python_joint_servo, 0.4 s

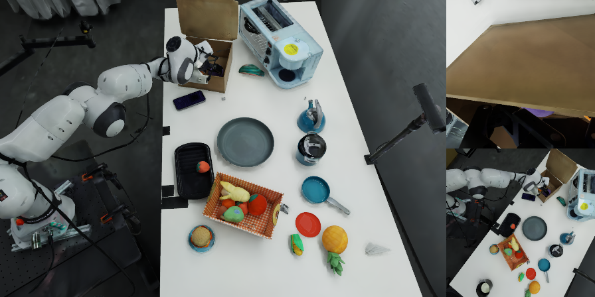R joints 16 78 5 -44 -23 155 -3, 868 280 48, 55 7 -83, -52 81 -28, 85. Camera 364 -575 1122, 26 39 -89, 84 -54 1
arm.servo_j([0.277, 1.365, 0.088, -0.769, -0.403, 2.702, -0.051])
arm.gripper.move(0.085)

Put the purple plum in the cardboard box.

arm.servo_j([0.269, 1.236, 0.085, -0.933, -0.415, 2.735, -0.029])
arm.gripper.move(0.086)
